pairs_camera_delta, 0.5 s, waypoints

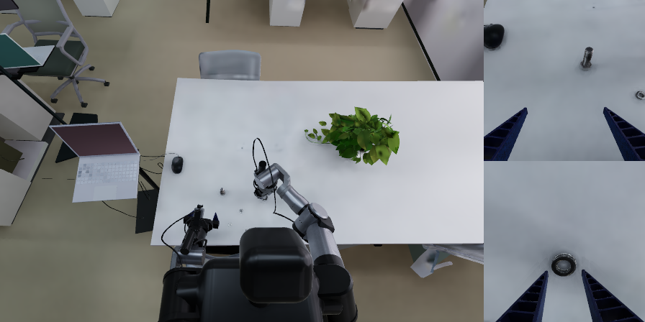R 128 194 1274, -3 41 91, 91 -38 20, 46. L -186 260 1153, 10 -44 89, 99 14 -4, 103. Camera 1256, 1 -45 -89

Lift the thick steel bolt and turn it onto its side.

R: position x=+44 y=+11 z=-38 rotation rx=+16.2 ry=-3.7 rz=+7.6 grip=+1 | L: position x=+34 y=-35 z=+49 rotation rx=+4.6 ry=+4.3 rz=+4.3 grip=-58
